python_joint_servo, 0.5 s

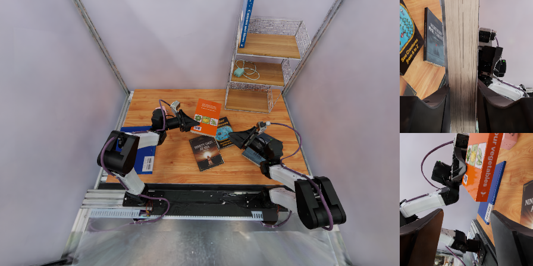R joints 9 68 11 62 -40 79, 263 -129 203, 65 76 8, 24 -11 -96, 58. L joints -16 100 45 48 54 -74, 339 41 189, 34 -94 -6, -14 -12 98, 21. Camera -114 11 864, 51 2 -86, 2 -100 -1
right.servo_j([0.165, 1.184, 0.196, 1.075, -0.696, 1.384])
right.gripper.move(0.058)
left.servo_j([-0.284, 1.748, 0.782, 0.835, 0.943, -1.297])
left.gripper.move(0.021)

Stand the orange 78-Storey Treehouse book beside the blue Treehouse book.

right.servo_j([0.231, 1.233, 0.288, 1.126, -0.614, 1.367])
left.servo_j([-0.289, 1.871, 0.898, 1.241, 1.054, -1.495])
left.gripper.move(0.000)
